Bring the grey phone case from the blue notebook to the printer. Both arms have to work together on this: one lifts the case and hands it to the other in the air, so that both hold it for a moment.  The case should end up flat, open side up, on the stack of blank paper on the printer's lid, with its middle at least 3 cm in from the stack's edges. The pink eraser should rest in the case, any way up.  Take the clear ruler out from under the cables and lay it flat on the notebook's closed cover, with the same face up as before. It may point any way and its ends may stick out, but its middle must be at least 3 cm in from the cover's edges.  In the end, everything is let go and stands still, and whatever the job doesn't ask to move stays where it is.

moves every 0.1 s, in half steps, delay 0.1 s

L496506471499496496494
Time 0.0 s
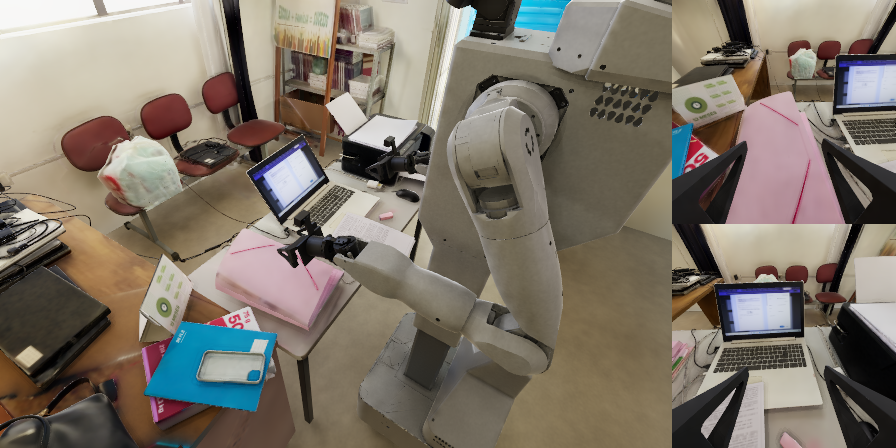C541 R537675538423536552557501582089e665667443 L467678432422536551555501583089e604665349

R496496499 L491506441496490491494
R496496499 L489510422494486489500
R496496499 L495500454497492495500
L498500461499494496493
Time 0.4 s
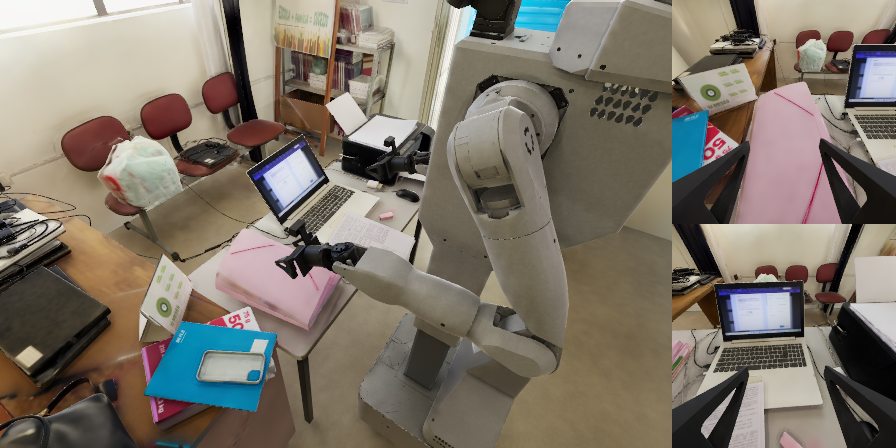C541 R537676538423536552557501582089e665667443 L465681420421542544549501587083e606664348

L494504446498490491493
L490506429496488489500e504492478
L491500453497492495500e498494477
L496502460497494495494
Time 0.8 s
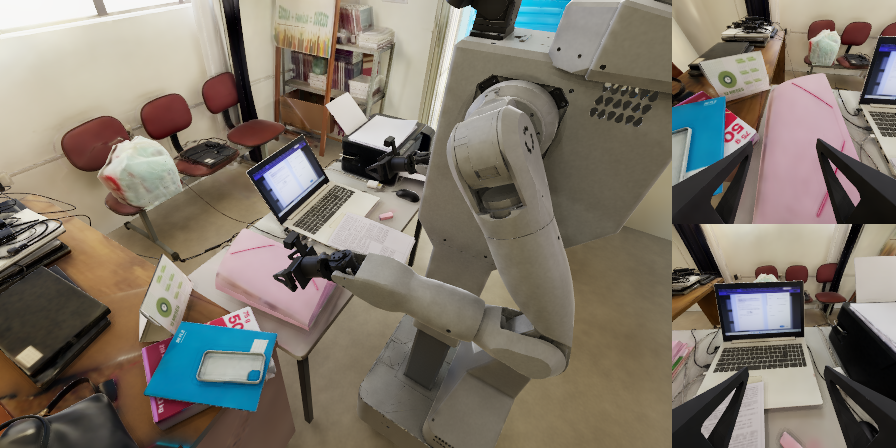C541 R537676538423536552557501582089e665667443 L464683409421548538543499590076e607663346

L493504445498492491494
L490506429498488489500
L493502454497492495500
L497504463497494493493
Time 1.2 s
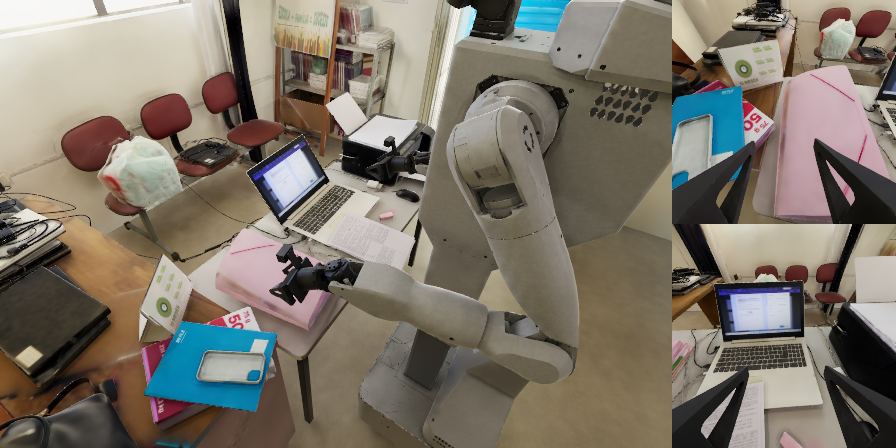C541 R537676538423536552557501582089e665667443 L462684396421553531536501593070e608662343

L495508452498492491493e496494481
L489508431498488489500e494494476
L491504451495492495500
L492506458497492495494
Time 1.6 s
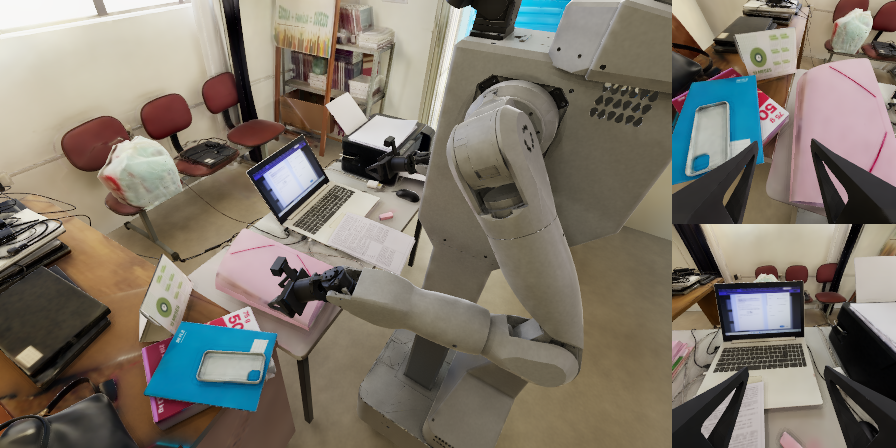C541 R537676538423536552557501582089e665667443 L461686385422558525530500595063e608661341

L493510452500492492494
L493514433498490487500e491496482
L491506451495492493500e490496478
L492506460497494493494
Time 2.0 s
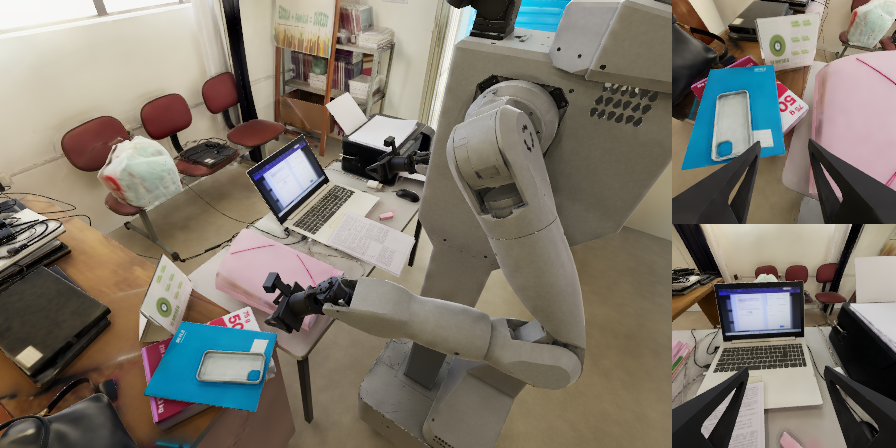C541 R537676538423536552557501582089e665667443 L461689375425563519524499597057e607661339

L492510447498492491494
L489514431498488489500
L491506455497492495500
L491506464499494494493e485494473
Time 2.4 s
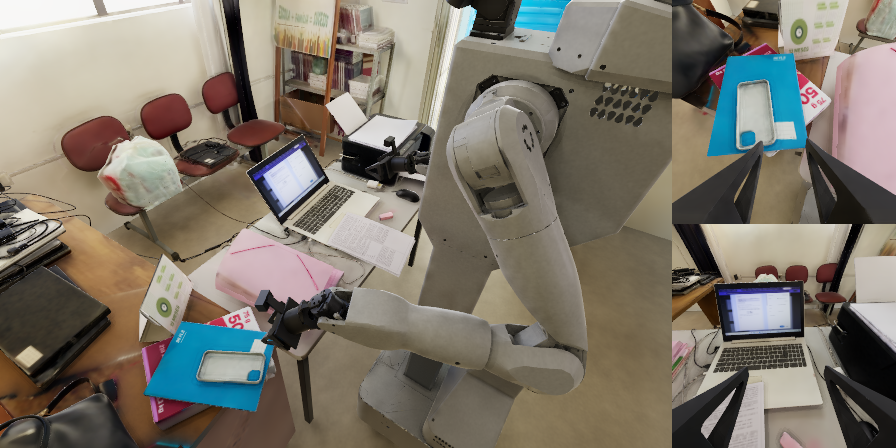C541 R537676538423536552557501582089e665667443 L460692363428568512517501598051e605660336

L489510453500492490493e480492465
L486510436496490491500
L488504447495492495500
L494506470499496496494
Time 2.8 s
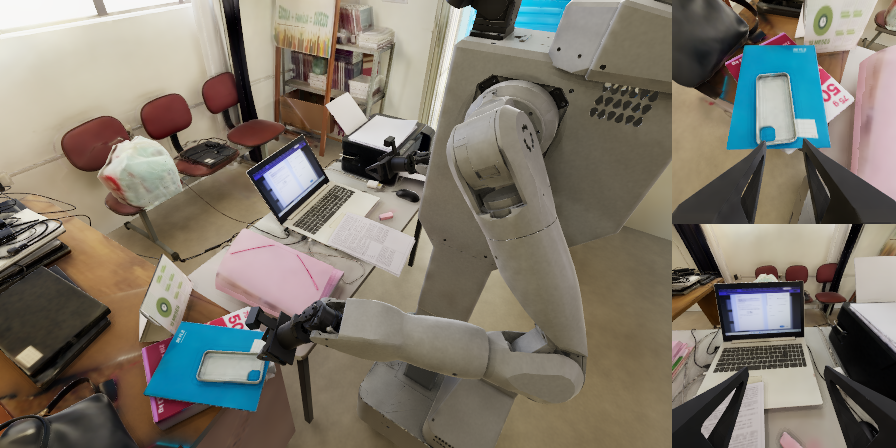C541 R537676538423536552557501582089e665667443 L458694352431572507511501599044e602659332

L494508476501496494494e486488469
L493506472499494494500e484486460
L491500472
L493498476496498499500
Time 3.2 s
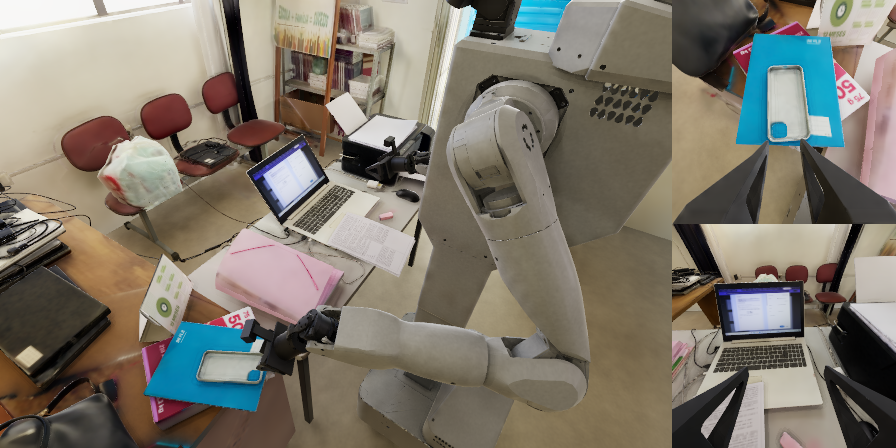C541 R537676538423536552557501582089e665667443 L458697348434575505509500600038e601658328

L495500485500498498500
L496500489500498498500e490486469
L496500489500498498500e487482463
L493496482496498499500
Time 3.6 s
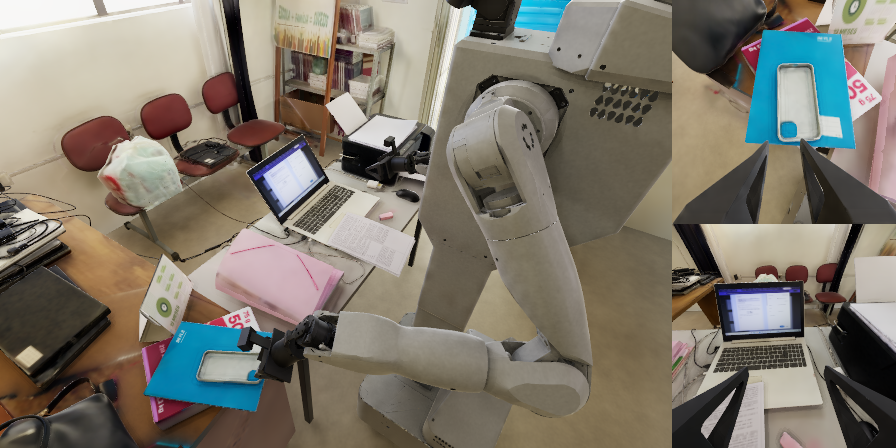C541 R537676538423536552557501582089e665667443 L458698345436577505506499600038e600656325

L493496486
L495498497e491490482
L496496501e491490482
L494492499
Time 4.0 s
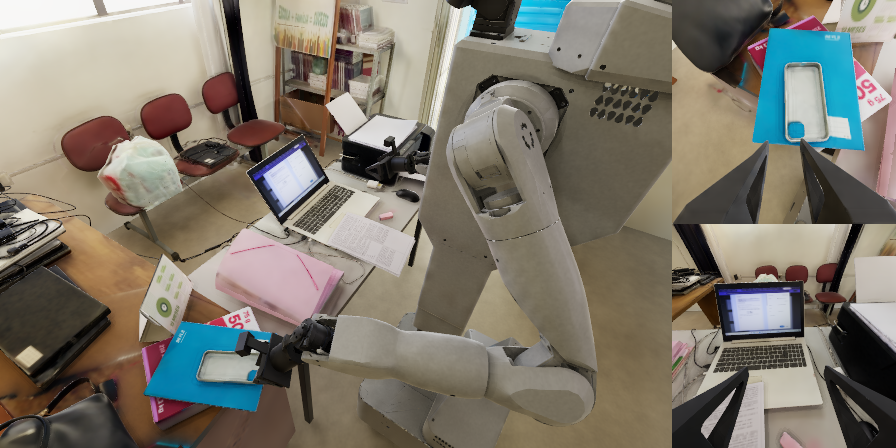C541 R537676538423536552557501582089e665667443 L457698342436577503505500600038e599654321

L496494501
L497496504
L495494503
L495494503
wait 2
L483524505
L466550507500498498500
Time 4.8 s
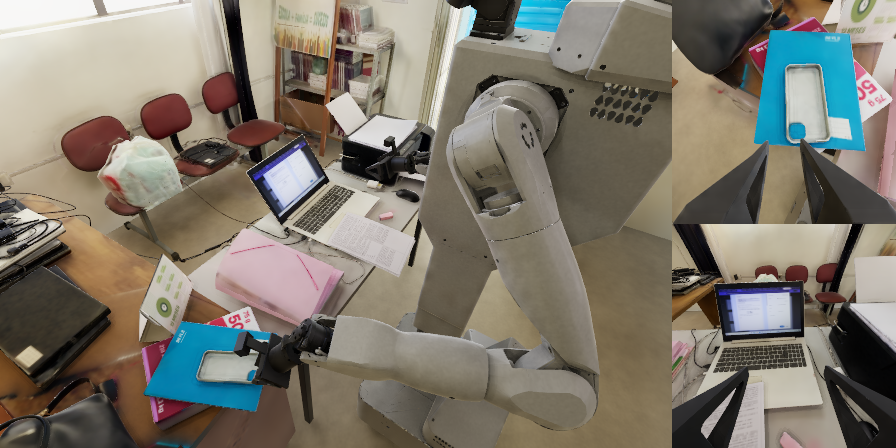C541 R537676538423536552557501582089e665667443 L456699342436577503505501600038e597654320

L467548510
L471532504e464496478
L475530503e467488469
L483530493
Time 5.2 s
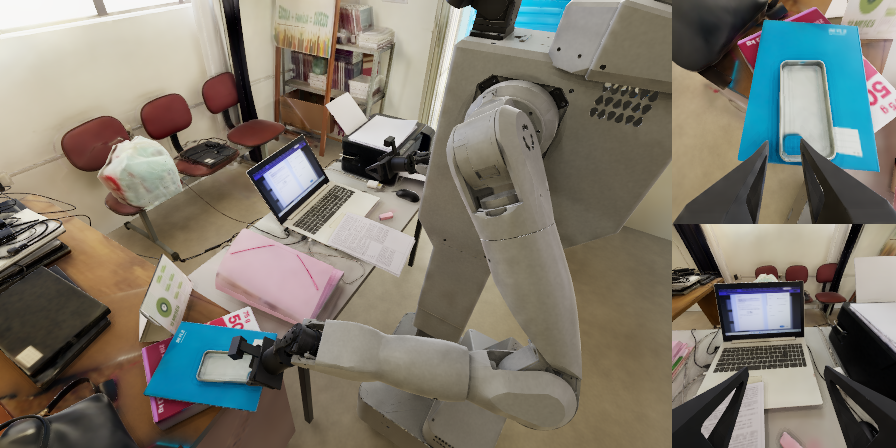C541 R537676538423536552557501582089e665667443 L451708345436577504505499600038e592656320

L491524494
L500516502500500500463
L499506504502500500463e494494491
L498498502500500500478e494494489
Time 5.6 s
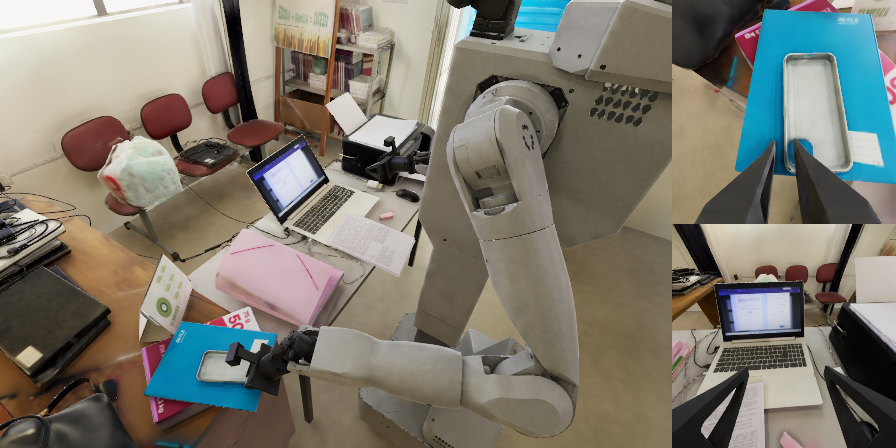C541 R537676538423536552557501582089e665667443 L450711344436577503504500600002e589655317

hold
hold
hold
L500472500
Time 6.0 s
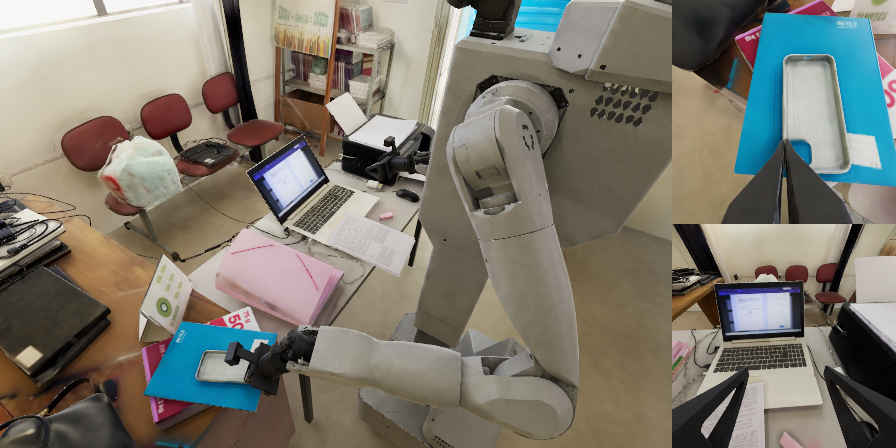C541 R537676538423536552557501582089e665667443 L449711344436577503504500600002e589654316

L502444502
L502422511
L503418515e499482475
L509420528e495480473
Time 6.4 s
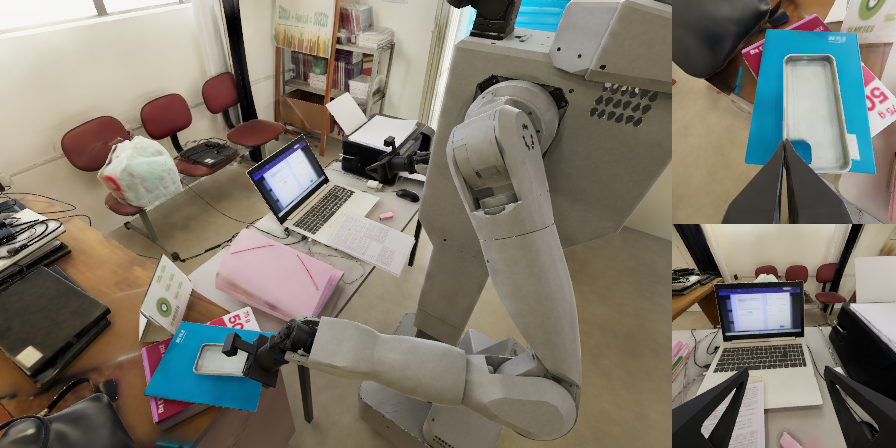C541 R537676538423536552557501582089e665667443 L450698345436577502503500600002e589653315

L512422533
L506450522
L500480510e497494493
Le498492487
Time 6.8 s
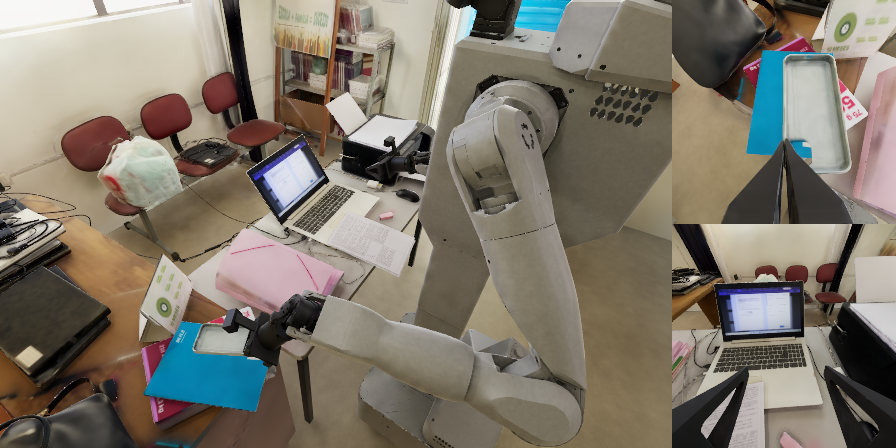C541 R537676538423536552557501582089e665667443 L451688350436577503505500600002e588652313

hold
hold
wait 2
L506500530500506500498
L515498558500512500498
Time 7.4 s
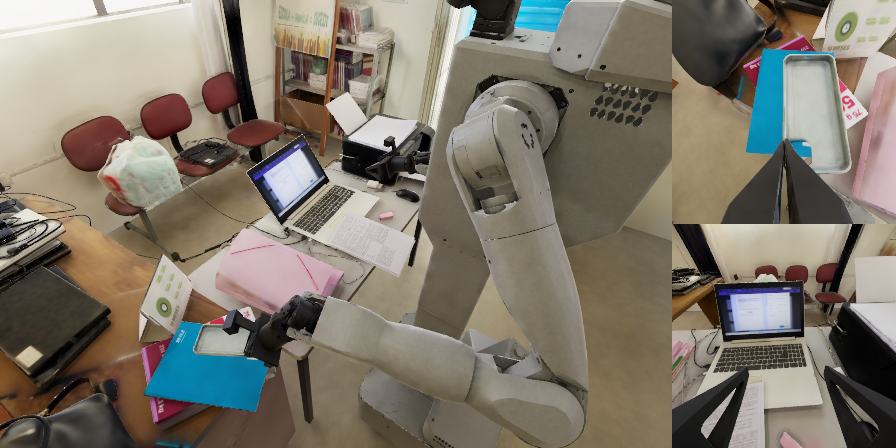C541 R537676538423536552557501582089e665667443 L452689350437578502505501600002e588650311

L521498578502518500498e483472462
L519494577502518502498e473464452
L519494567498518502498
Re510500512 L520496565498516502498
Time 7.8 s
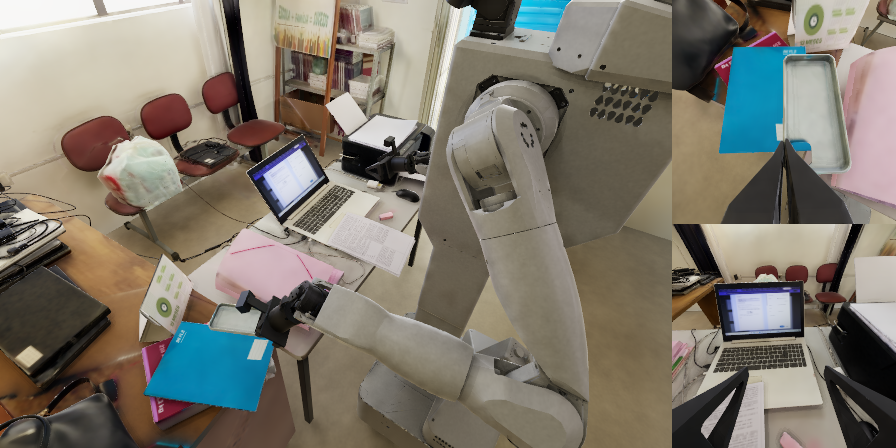C541 R537676538423536552557501582089e665667445 L456689365438578511517500598002e584647306

R485502493501490496494e511504537 L518494571500516500498e466482475
R468500486500478492494 L519496577502518500498e455478469
R462496486500474492500 L516490575500520502498
R461496490502476492494 L513490568500516502498
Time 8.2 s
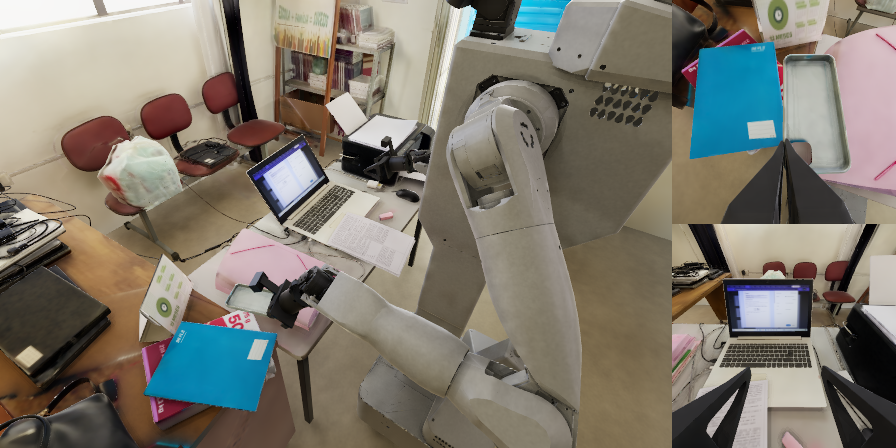C541 R532675536419539543547500588083e666668452 L461689380439577518529500596002e578644302

R462500488502476490494 L517494571500516500498e450490486
R462502486502474490500 L519494577500518500498e439484480
R462498488502474490493 L516490575500520502498
R461498490502476490493 L510488571499518504498
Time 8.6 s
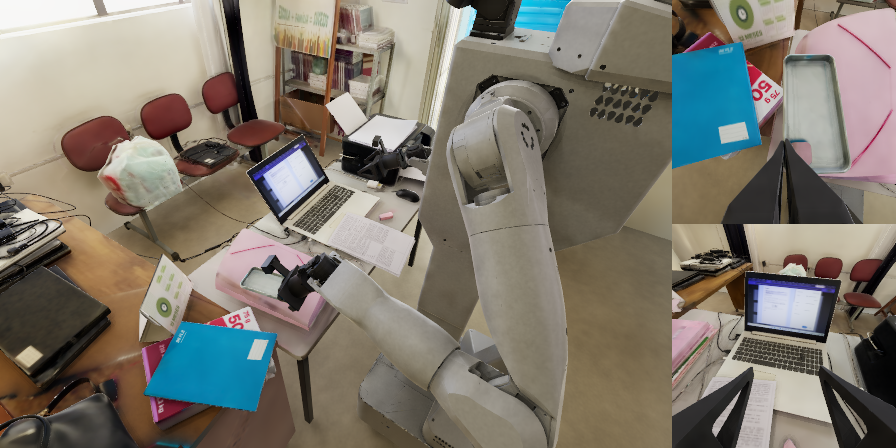C541 R525676533415545528530497595074e665669466 L466690394443578525540500592002e569643300

R461496490500476492500 L512488574501516504498e443500501
R462498488500476492493 L517492577502516500498e435496499
R463498491502476490493 L516490575502518500498
R463498491502476490500 L506486571501516504498
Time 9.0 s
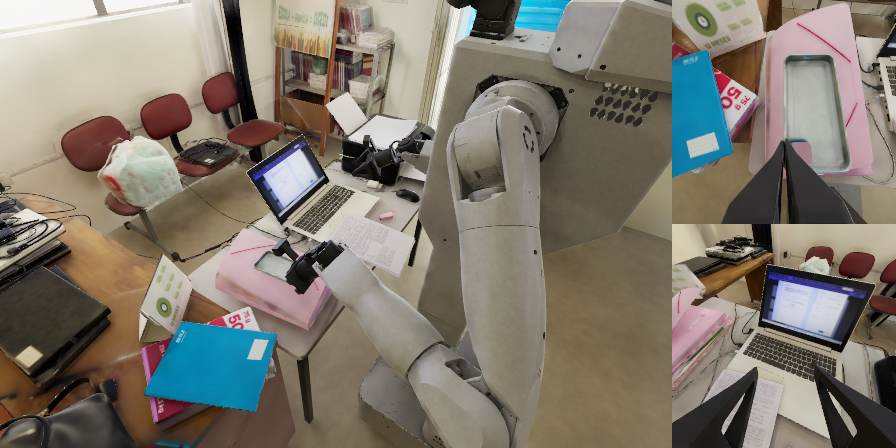C541 R517676529414550513513496599063e661669480 L470690408446578532550499587002e559644301

R463496493502476492494 L510488573499516504498
R463498493502476492494 L520494575500518500498e441508521
R463498491502476490500 L516492573502516500498e437504520
R463498493502476490493e468482589 L509488569502516502498
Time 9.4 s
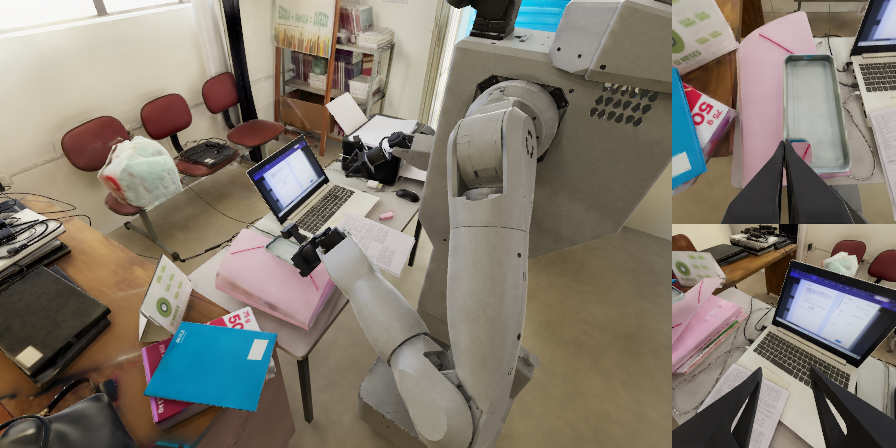C541 R509676525417555497494496600057e656668495 L476690424451578539560498580002e551647306

R460496494502476492493e466478589 L504488570499514504498
R464496497502476490500 L510492573500516502498
R464496499502476490494 L517494579502516500498e446514538
R462494495502476492494 L514494574502516500498e440508535
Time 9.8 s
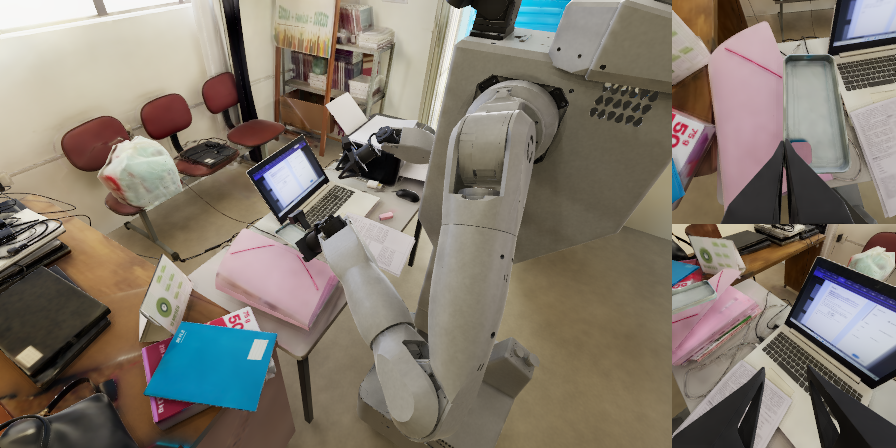C541 R502676521423561482476498597047e648665510 L479689438454578543568499573002e542650313

R462494496502478492500 L508488573502516502498
R462494496502478492493 L504486572501516504498
R460494496502476492493 L511490576502516502498e450512547
R460494498504476493500 L521494578502516498498e444508548
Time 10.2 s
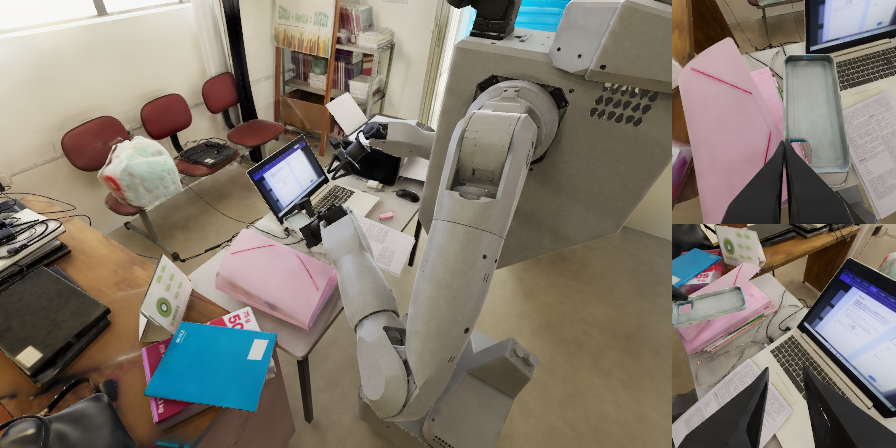C541 R495676517431565468459501591036e639661521 L481689451458577548576500565002e533653321

R474492507505488497500 L517492577500516500498
R489492514 L506488575502516502498
R503504507 L506488573504514503498e451504551
R504506503e506492511 L509492549502510500498e449492531
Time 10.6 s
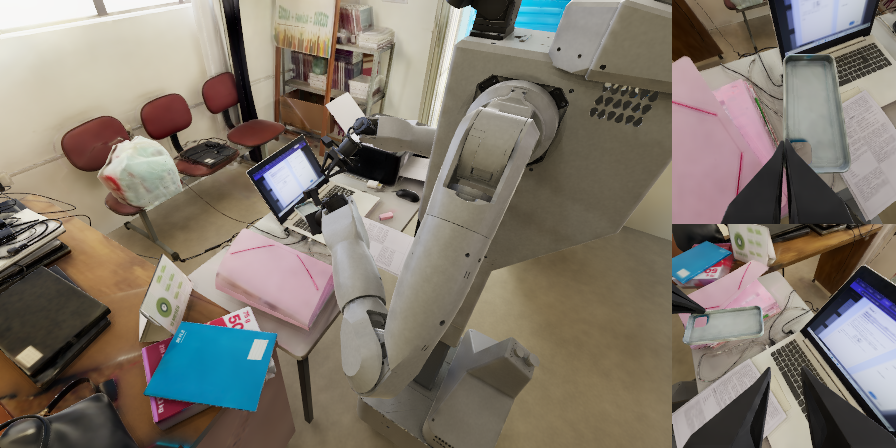C541 R491675518434567465453500588036e633658526 L485689466464577553582500557002e525655330

R502504500e505490513 L509494538500508500498
R504502503 L493490533499506504498
R499496504 L501494535500506502498e460490525
L510494533502508500498e455484520
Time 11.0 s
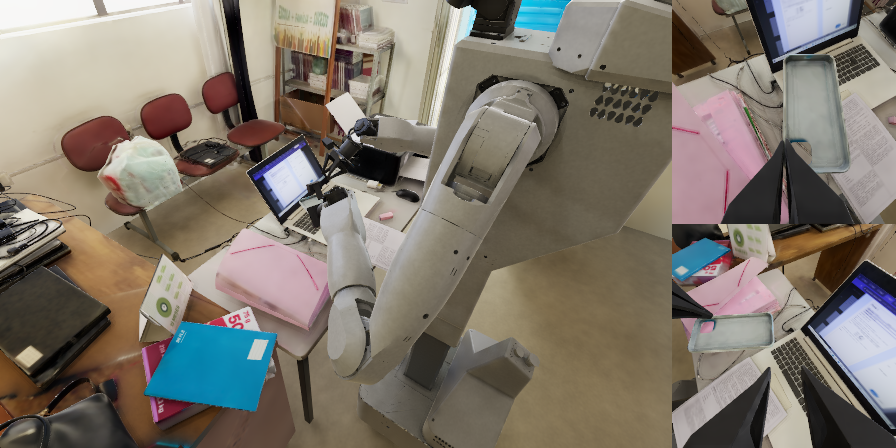C541 R492676518434567465453500589036e634657527 L487689472466577554585501553002e518655335

L507492528502508498498
L487490516
L495496515e469484510
L503498515500504500498e463480511
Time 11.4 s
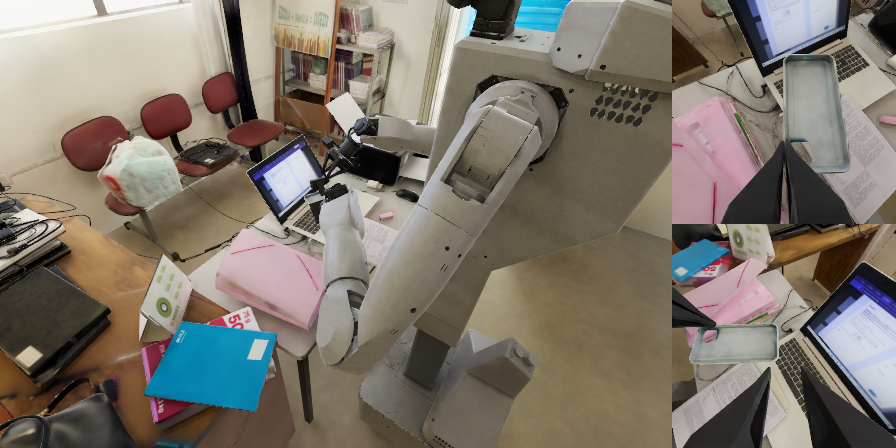C541 R492675518434567466454500589036e634657527 L488689476468577555586500550002e513653338

L502492519502506500498
Re502492511 L489490512
Re502492511 L496498507e482490507
L501498504e483488503
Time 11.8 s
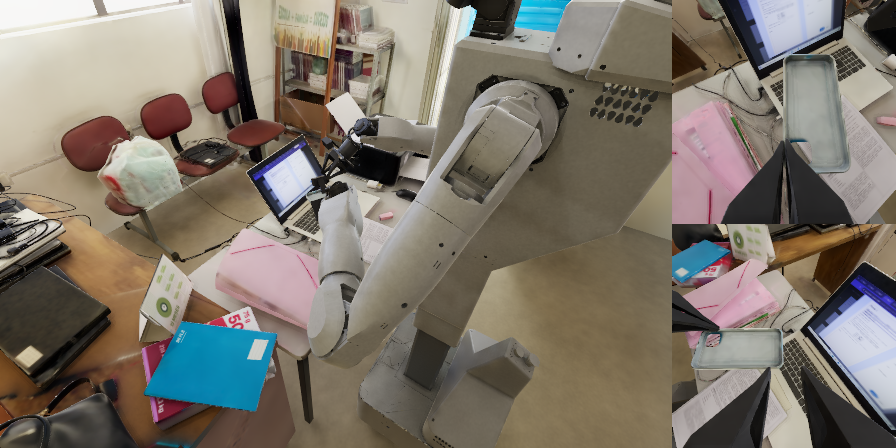C541 R492676517434567465453501588036e634656528 L489688479469577556588500548002e509651340

L499494504
L496496501
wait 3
R478516487
R460526478
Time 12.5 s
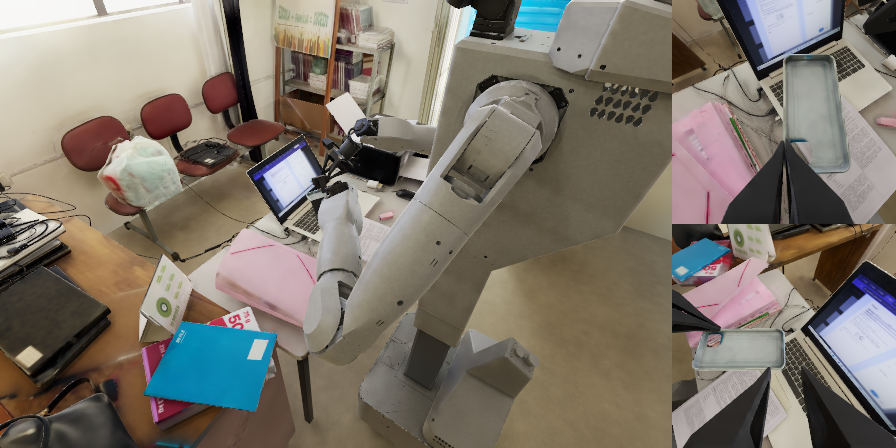C541 R491676518434567466454500589036e633657528 L490689479470577556588500547002e508650340

R462522476
R469518471
R473520482
R473520491
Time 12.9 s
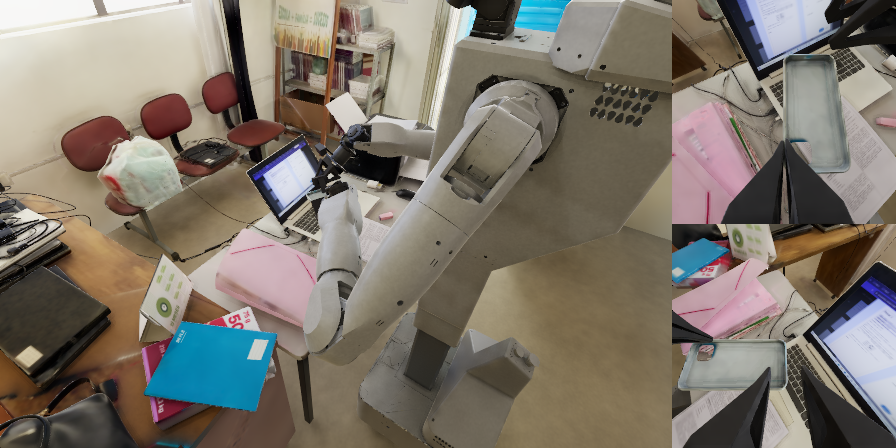C541 R485681514434567466454500589036e628658526 L490689479470577556588500547002e508650340

R478514487
R484512489
R489514492
R493516495
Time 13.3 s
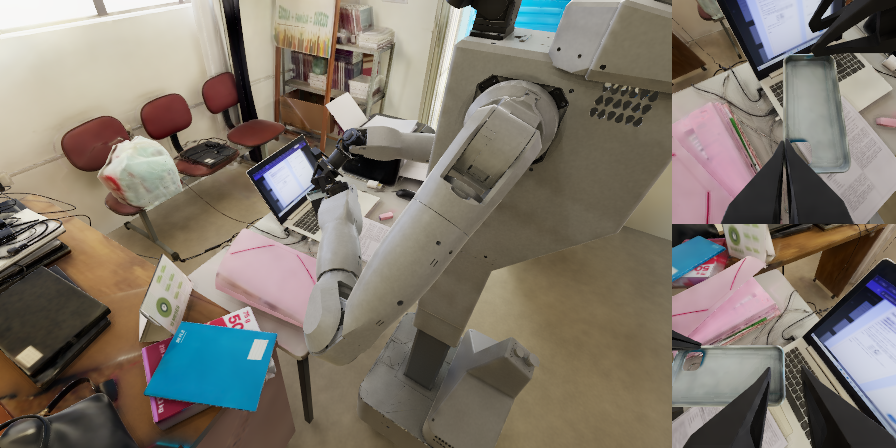C541 R482684513434567466454500589036e625659524 L490689479470577556588500547002e508650340

R495516495e495496505
R495516495e497496505
R497514495
R500512502
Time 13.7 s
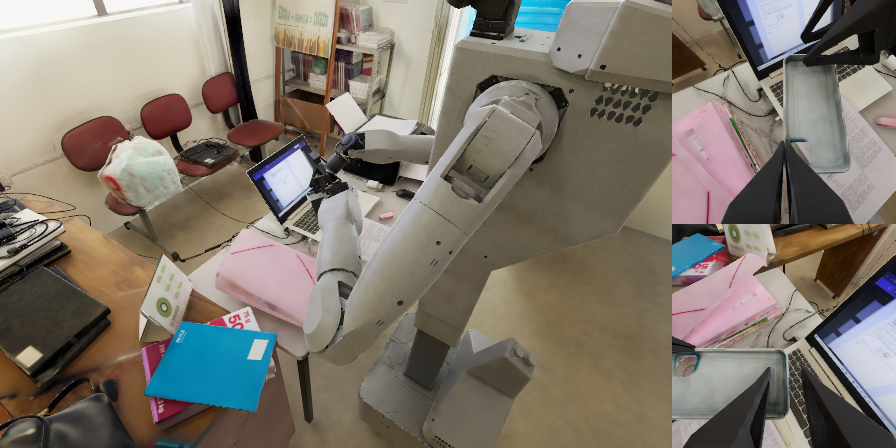C541 R481687511434567465453500588036e624659524 L490689479470577556588500547002e508650340

R500506502500500500464
R500502500500500500464
R500504500500500500480
hold
